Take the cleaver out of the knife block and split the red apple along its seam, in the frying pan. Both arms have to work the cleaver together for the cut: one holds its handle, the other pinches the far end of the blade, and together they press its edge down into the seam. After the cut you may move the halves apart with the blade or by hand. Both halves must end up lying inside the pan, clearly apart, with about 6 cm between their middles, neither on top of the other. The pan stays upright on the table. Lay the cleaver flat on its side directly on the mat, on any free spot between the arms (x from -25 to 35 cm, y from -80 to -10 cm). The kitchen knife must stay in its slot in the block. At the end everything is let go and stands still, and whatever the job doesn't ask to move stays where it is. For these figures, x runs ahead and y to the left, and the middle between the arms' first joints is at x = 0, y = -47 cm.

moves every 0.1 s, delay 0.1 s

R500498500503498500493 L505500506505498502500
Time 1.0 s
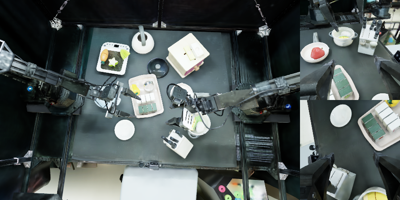C577 R520680271431572491525536590065 L490679280593524471472493404066

R501497499505495500493 L510499513509496504500
R501491498511489501490 L515496517511494506500
R500485496516483502493 L518492519511494506500
R500478494521477503489 L519490520510494507500
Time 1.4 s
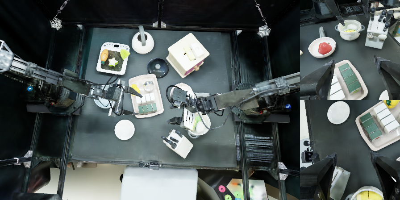C577 R521681272434574492518526595055 L492682284592534479476502403066

R500472493524474504492 L519490521510495508500
R501470492526472504489 L519491521508496510500
R502471491526472503493 L520493521507497511500
R504474488526471502490 L521495522506498512500
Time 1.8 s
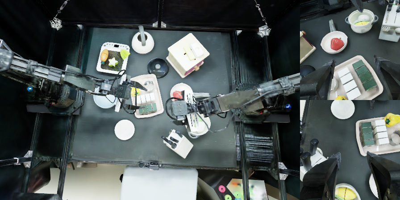C577 R522675270436577494484495599041 L498682291587547488480513403066

R505476487526470502493 L521495522505499512500
R506479487525469501489 L521496522503501513500
R507482487525470499492 L521495522501503513500
R508484486525470498493 L521495520497503512500
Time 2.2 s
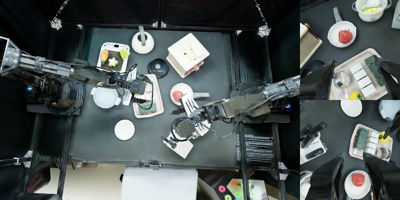C577 R525671267440580496448465578028 L504683299577563493476518404066

R508487484525468498500 L521495520496504511500
R509491483525467497500 L521495520494507510500
R509493483524467496500 L521496520493508509500
R509494483524467495500 L521496520492509507500
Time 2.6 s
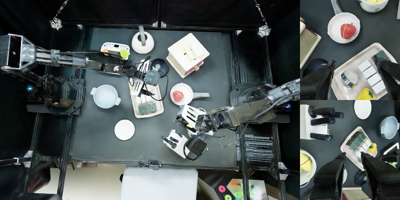C577 R529669262447585500419449528023 L510686307562576484466508406066

R509494483524467494500 L521495518491510505500
R509495484524467494500 L514493511494507501500
R509496485523467493500 L509489505496503499500
R509499485523467492500 L506488499499501497500
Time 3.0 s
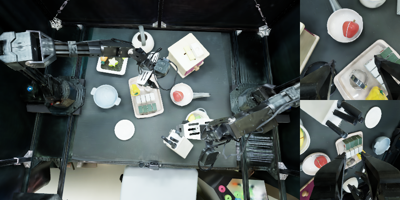C577 R532668258454589506412456482023 L514688312555579474458499409066

R509500485523467491500 L506487498500501497500
R508504487522468490500 L505488498500500497500
R507508489521470489500 L505488498500500497500
R504508493518476490500 L504490498
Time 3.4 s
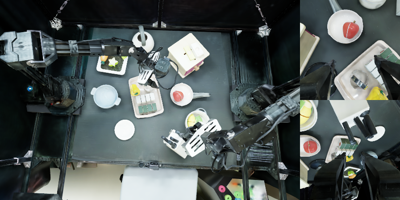C577 R535671254463592514425480437023 L515688313555579473458498409066

R502507495515481491500 L503491498
R501503497510487494500 L502493498
R500501498506491496500 L501494498
R500498497502495498500 L500496498
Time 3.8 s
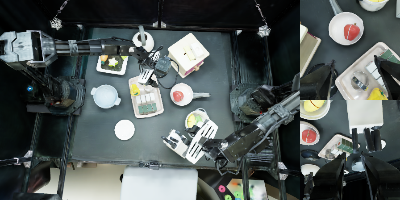C577 R536674253470593523440500420023 L515686313556578473458499409066

R499496497 L500497498
R499495497 L500498499
R500496498
R500495498
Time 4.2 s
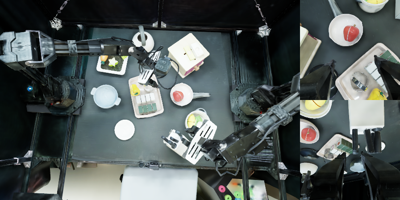C577 R536674253471593523442502419023 L516685312557578473458499409066

R500495498
R500496498
R500497499
hold
hold
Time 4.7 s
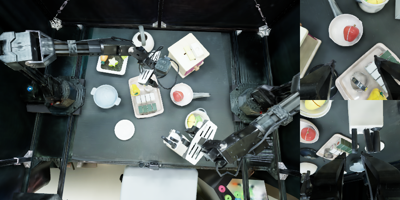C577 R535674253470593523442502418023 L516685312557578473458499409066

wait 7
R500506498
R500513498500498500500
R498520500
R497523504
R497522505
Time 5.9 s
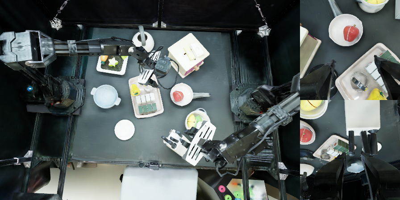C577 R535676251468593521444499417023 L516685312557578473458499409066

R498521507
R497519508502502499500
R497519508502502498500
R498517507502502498500
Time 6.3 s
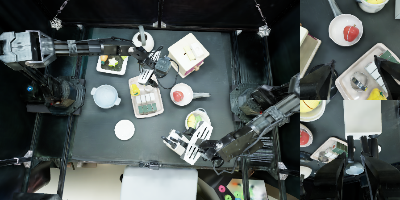C577 R534680252468593520445499416023 L516685312557578473458499409066

R499517508502502498500
R498516508
R498517508
R500514507
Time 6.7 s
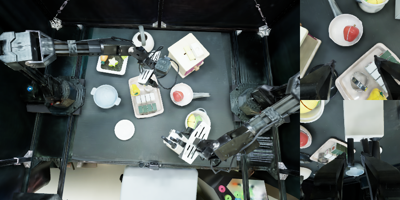C577 R533683252468593521445500416023 L516685312557578473458499409066

R501511507
R501509506
R501509506
R501509507
R501509507
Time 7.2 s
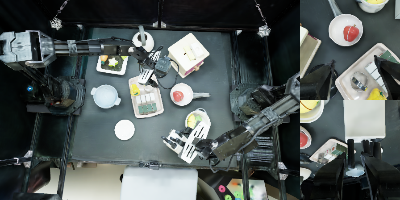C577 R532684253468593521445500417023 L516685312557578473458499409066

R501507505
R501505503
R500502501
hold
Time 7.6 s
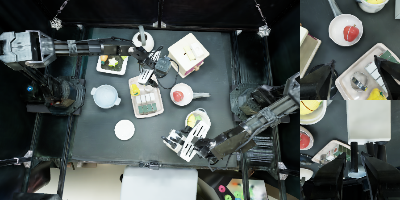C577 R533686254470593522444502417023 L516685312557578473458499409066

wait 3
R499501500
R499502502
R499501501500500500476
R499500501500500500476
R500500500500499500489
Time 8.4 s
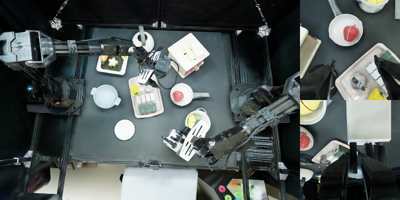C577 R532686254470593522444502417012 L516685312557578473458499409066

R500500500500499500489
R500499500500500500489
R498497501
R497495502
R494490503
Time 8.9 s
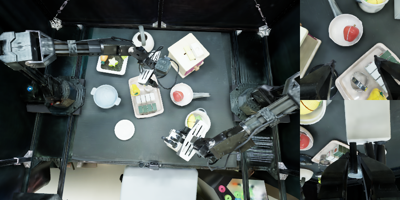C577 R532687254470593522444502417011 L516685312557578473458499409066

R491485505
R488479505
R487477506
R485473506
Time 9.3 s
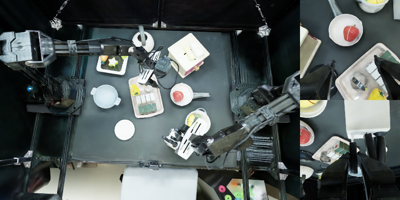C577 R530683257471593523444503417011 L516685312557578473458499409066

R484471507
R483469507
R483469508
R483468508
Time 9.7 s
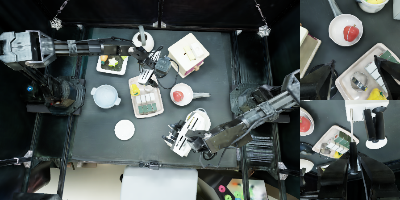C577 R524673260471593523444503417011 L516685312557578473458499409066

R482467508
R482467507
R483467507
R489478505
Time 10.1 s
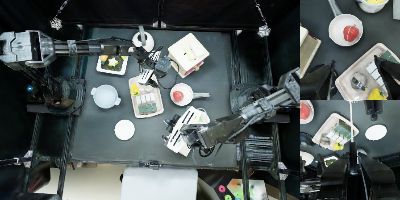C577 R519664263471593523443503418011 L516685312557578473458499409066

R494488501
R497494498
R498495497
R498495498
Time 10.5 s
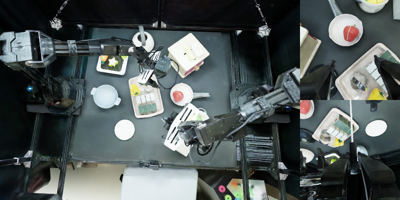C577 R518661265471593523443503418011 L516685312557578473458499409066

R498495498
R499496498
R499498499
hold
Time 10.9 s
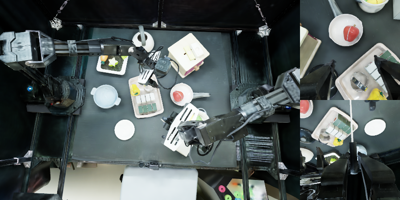C577 R517660264470593523443502418011 L516685312557578473458499409066

hold
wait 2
R503500503499503501490
R506500506499507502490
R514500515497516504490
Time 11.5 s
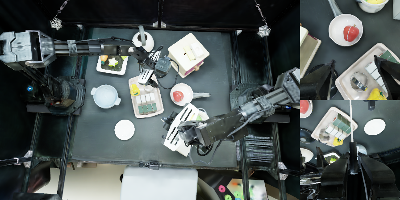C577 R517660264470593523442501419012 L516685312557578473458499409066

R521498523495523506490
R524497528492531510490
R525498531490537512490
R524501530489539514490
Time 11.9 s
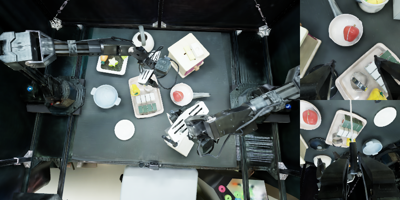C577 R524660271469592525420489441012 L516685312557578473458499409066

R524504527489540514490
R523507524489539514490
R523511521488538514490
R522514518488537514490
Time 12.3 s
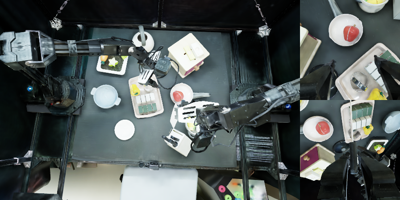C577 R533661279466589529406467490012 L516685312557578473458499409066

R522516517488536514490
R521518514488535513490
R520520511488534514490
R519522507488533514490
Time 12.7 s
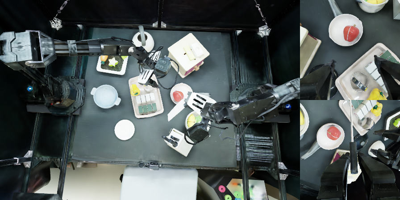C577 R540666284464588532421453539012 L516685312557578473458499409066

R518521505488532514490
R516521504487532514490
R513519504486531515490
R511520503486531515490
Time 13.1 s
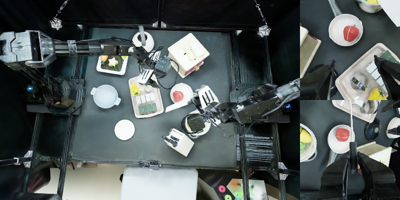C577 R546673285461585534461451578012 L516685312557578473458499409066

R511521503486531514490
R510522503486531514490
R508523503486530514490
R505523502486530514490 L505501502498505502500
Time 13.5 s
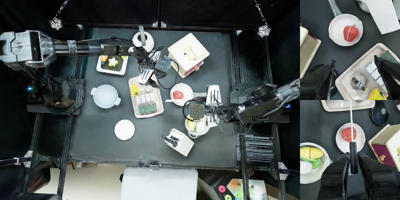C577 R549679286459584535501462592012 L516685312557578473458499409066

R503522501486530513490 L510501503497509504500
R502521501485530514490 L515501507496511504500
R502521501485530514490 L517501510495512504500
R502519501486527513490 L517501509495512503500
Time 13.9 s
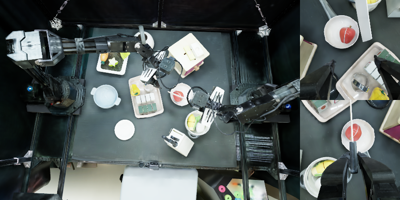C577 R549685286457583536545485588012 L518686312550579464448494415066

R502517500487524511490 L516500509495512502500
R502515500490520508490 L516500508496513502500
R502513500492516507490 L516499508496513501500
R502510501495510504490 L515498507496513500500
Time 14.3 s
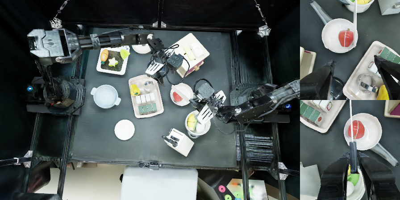C577 R549688286455582536571508570012 L523687313539579452435487425066

R503508501498506502490 L514499507496514499500
R503507501 L510498506497509499500
R503507502 L506497505498503499500
R503506502 L503497504
